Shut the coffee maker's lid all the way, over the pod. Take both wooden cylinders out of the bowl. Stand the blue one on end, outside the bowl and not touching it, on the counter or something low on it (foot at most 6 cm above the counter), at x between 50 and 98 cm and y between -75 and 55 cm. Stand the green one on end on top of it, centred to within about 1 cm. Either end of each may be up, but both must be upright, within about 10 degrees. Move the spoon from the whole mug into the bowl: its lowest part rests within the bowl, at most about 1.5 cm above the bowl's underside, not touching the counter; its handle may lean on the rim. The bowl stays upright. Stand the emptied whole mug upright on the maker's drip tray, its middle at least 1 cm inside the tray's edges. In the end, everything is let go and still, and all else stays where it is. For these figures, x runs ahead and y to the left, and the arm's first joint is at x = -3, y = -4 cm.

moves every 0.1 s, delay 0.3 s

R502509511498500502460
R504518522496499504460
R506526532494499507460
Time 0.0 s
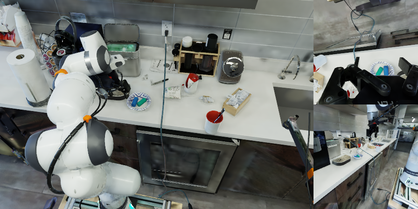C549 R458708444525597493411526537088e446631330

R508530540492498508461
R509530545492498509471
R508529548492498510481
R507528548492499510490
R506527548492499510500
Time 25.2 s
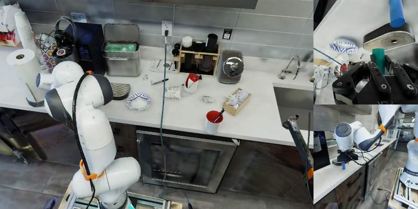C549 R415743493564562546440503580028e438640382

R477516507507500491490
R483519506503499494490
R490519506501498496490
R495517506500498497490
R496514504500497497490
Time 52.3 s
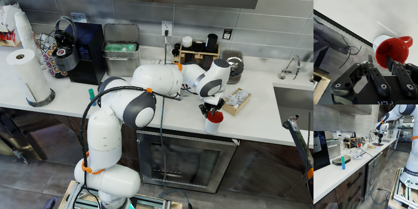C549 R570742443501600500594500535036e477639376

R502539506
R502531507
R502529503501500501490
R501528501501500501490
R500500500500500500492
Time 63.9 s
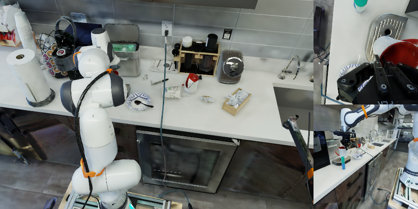C549 R434739507502600506493494600007e449641388

R498504504501497501493
R498502503501497501493
R498500502501497501493
R498500503501497501493
R498500503501497501493
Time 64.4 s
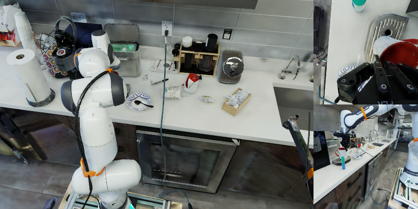C549 R434742508502600506493494600007e449642389

R498500502
hold
hold
hold
hold
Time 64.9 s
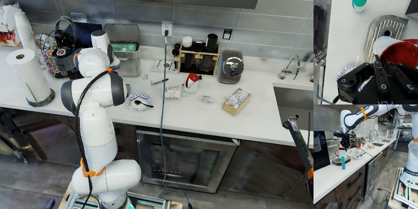C549 R433742508502600507491493599007e449642389

hold
hold
hold
R500499500500500500527
R500499500500500500527
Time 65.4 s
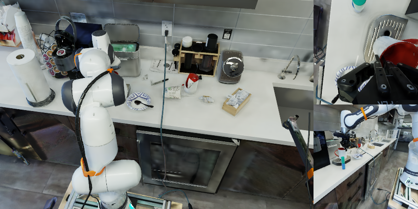C549 R433742508501600507491493599007e449642389

R500480500500500500527
R500462498500500500517
R496448500504494499508
R491443501507489498500
R488451501510484497466
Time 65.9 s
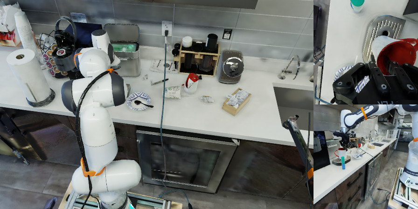C549 R433740510501600509491491599030e449642388

R486461502512482496466
R486471505514480496469
R486478505515480496479
R487481504516479496489
R487480503516479496500
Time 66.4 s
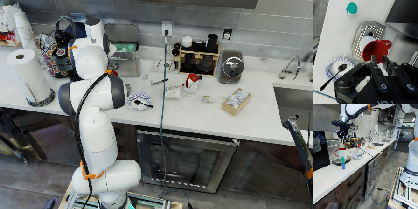C549 R428718514499597525473476593011e450637381

R487479502516479495500
R487478502516479496500
R486477502516480496500
R486478502515480497500
R485478502515480497500
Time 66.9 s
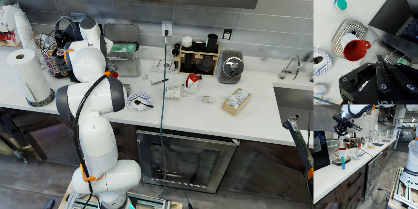C549 R422708520494590544451459577000e450635375

R485479503515479497500
R485479504516479497500
R485479504516479497500
R485479505515480497500
R485479505515480497500
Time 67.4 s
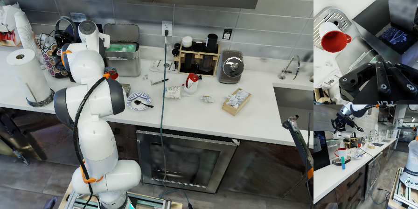C549 R415696524484578561432447550000e451633371

R485478506516480497500
R484477507516479497500
R483476509516479497500
R482473512517479497500
R487481511512485498500
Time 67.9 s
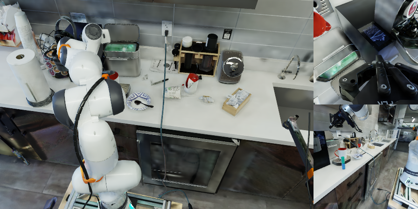C549 R408685527467562571420441514000e450633370

R491491509506491499500
R494500507502495499500
R494505506499496500500
R494506505499497501500
R495506505498498501500
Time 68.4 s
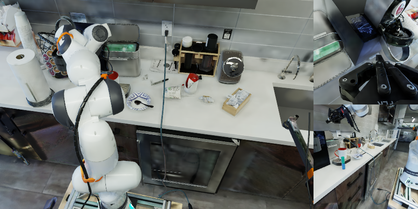C549 R405677529457553574418444493000e450633370

R496505505
R498504504
R499502503
hold
hold
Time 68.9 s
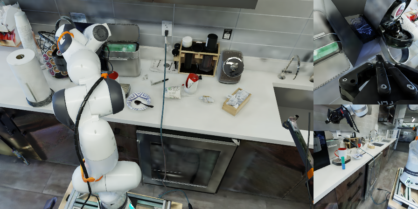C549 R404679530456553572418444491000e450634371

R500499498
R500499498
R500500498
R500500498
R500500498
R500500498
R501500498
R501500498
R497498512498502506500
R494497526496505511500
R491495540494507516500
R488496550493508519500
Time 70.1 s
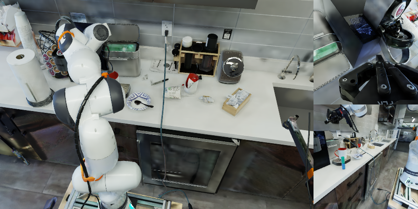C549 R404679531455553572418443491000e450635374

R487497557493509520500
R487497560493509520500
R486497560493509520500
R484496560494509520500
R477496556495508518500
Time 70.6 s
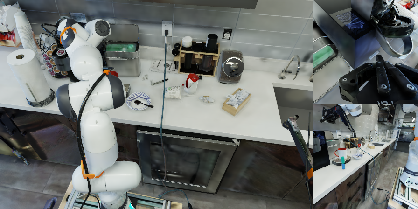C549 R401677541452550572429429503000e449638382

R470496552495507515500
R460498542497504510500
R453499534499503506500
R458494513503500499500
R465488496506498494500
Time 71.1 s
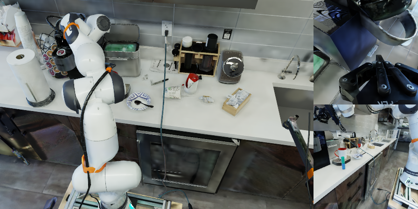C549 R396675557449545573447416515000e446648396

R476484481509497489500
R482483469511496486500
R482490458511494482500
R483498449511493479500
R484508444508493477500
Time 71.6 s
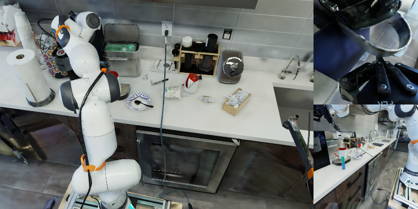C549 R383671560449543575444418509000e441651399

R485517443506492476500
R488525444504492475500
R492530446504492475500
R497534451504492475500
R499536455503493477500
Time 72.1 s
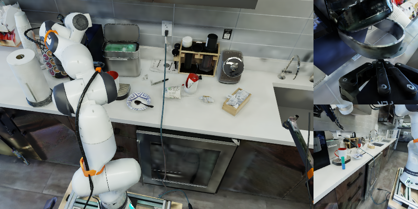C549 R376669547452546575427432495000e441644390

R502528466502495483500
R503526472502496486500
R503524477502496488500
R503523480502496489500
R502517484502498492500
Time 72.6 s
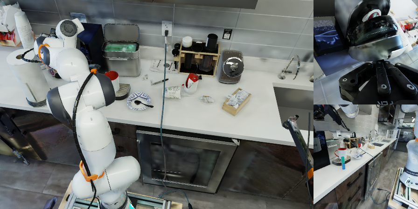C549 R372680533459557572411457484000e441639381

R502514486502498494500
R502512488502498495500
R502511489502498495500
R502511489502498495500
R501510490502498495500
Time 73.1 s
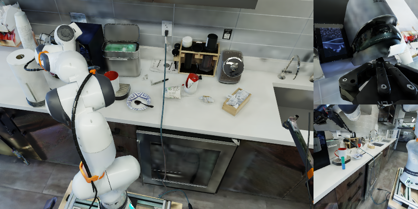C549 R372686529462560570408466480000e441638379

R501510490502498495500
R501509490502498495500
R501507491502499496500
R502504492
R502504492
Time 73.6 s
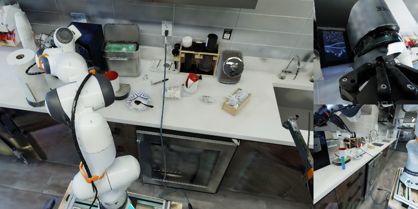C549 R372689527463562570407470478000e441638379

R502504492
R502504492
R502504492
R502504492
R502505493
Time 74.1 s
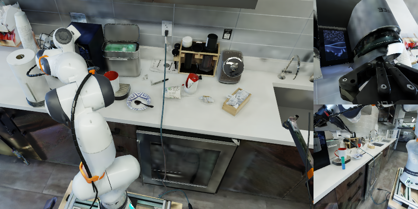C549 R372690527464562570407473476000e441638379

R502506495
R502507497
R503508498
R502508499
R502508499
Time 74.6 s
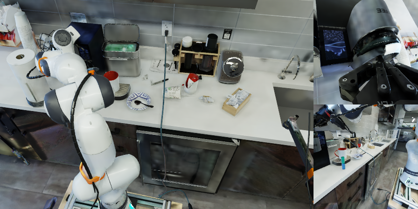C549 R372689526464560571407473476000e441637377

R506494493
R509480488
R514470479498499499540
R518461473498499500540
R519456469499499500540
R519454468500499500540
R513466477500499500540
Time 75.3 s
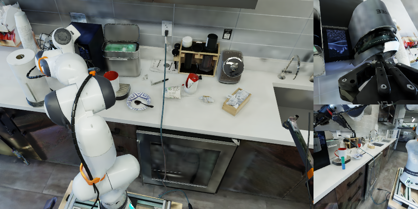C549 R375684521465561571407473477012e444635372

R507478487500499500540
R502488497500500499540
R499493503500500499539
R498494506501500499529
R497492507501499500520
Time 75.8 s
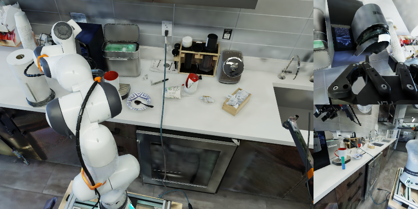C549 R380674512464562570407472477054e449631362

R497491507501499500511
R497491507
R496493506
R496496505
R496500505
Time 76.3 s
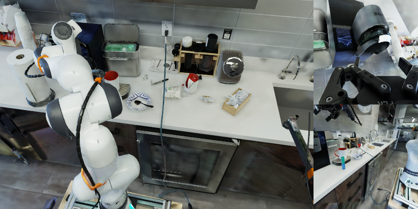C549 R380674512465562570407473477088e449631362

R497502504
R498502503
R499501501
hold
hold
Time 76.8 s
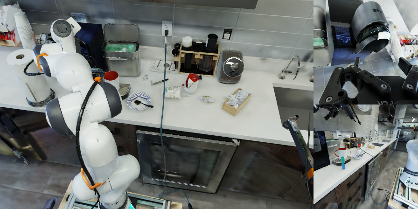C549 R380673513464562570407473476088e449631363

hold
hold
hold
hold
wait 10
R500502499
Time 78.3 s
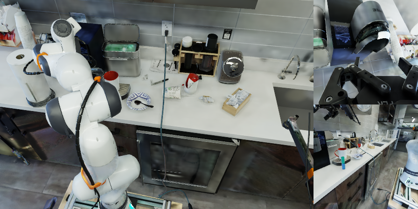C549 R379672514464562570407473476088e449631363

R500502499
R500502499
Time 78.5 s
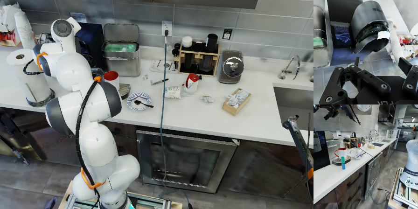C549 R379672514464562570407473476088e449631363

done
